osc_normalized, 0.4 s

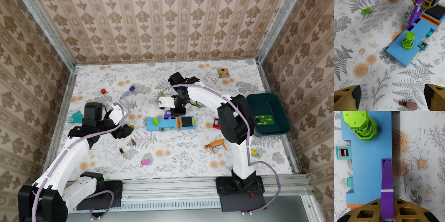R 342 -30 74, 1 34 -94, 100 2 1, 8. L 263 179 149, 49 -56 -67, -75 -66 0, 67. Camera -138 -9 939, 49 1 -87, -3 -100 -2

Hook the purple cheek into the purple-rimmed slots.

[-0.010, 0.008, -0.005, 0.000, 0.000, 0.000, 1.00, 0.000, 0.000, 0.000, 0.000, 0.000, 0.000, -0.42]
